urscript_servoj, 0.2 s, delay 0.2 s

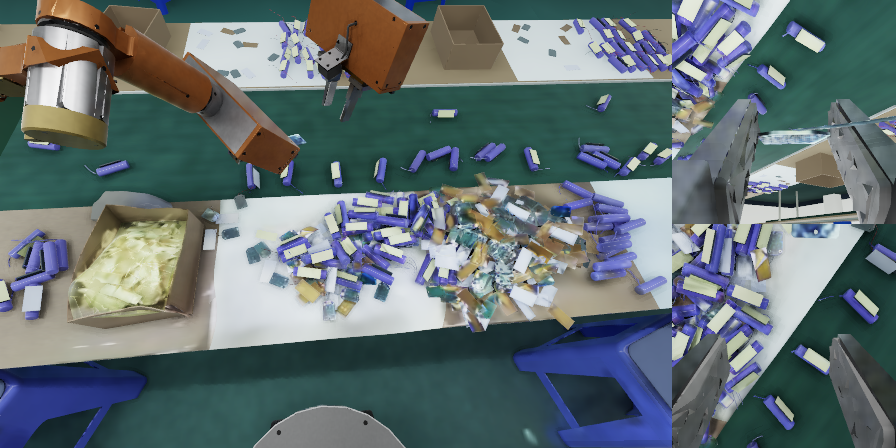R joints 42 71 -7 -63 121 82 -66, 687 -57 278, -17 25 -95, 82 57 0, 34. L joints -23 67 -17 -111 -62 78 131, 649 30 242, 33 -46 -83, 82 58 1, 23. Base. Head -6 62. Camera 296 -5 624, 47 -8 -88, -9 -99 4
servoj([0.7338, 1.2347, -0.1160, -1.0937, 2.1041, 1.4235, -1.1469]) # right
rq_move(150) # right
servoj([-0.3939, 1.1646, -0.2985, -1.9336, -1.0888, 1.3605, 2.2929]) # left
rq_move(185) # left
set_base([0.000, 0.000, 0.0000])
set_head([-0.1056, 1.0805])

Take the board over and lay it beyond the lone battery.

servoj([0.7333, 1.2349, -0.1160, -1.0948, 2.1046, 1.4233, -1.1475]) # right
rq_move(156) # right
servoj([-0.3925, 1.1646, -0.2983, -1.9292, -1.0893, 1.3577, 2.2967]) # left
rq_move(204) # left
set_base([0.000, 0.000, -0.0012])
set_head([-0.1038, 1.0785])
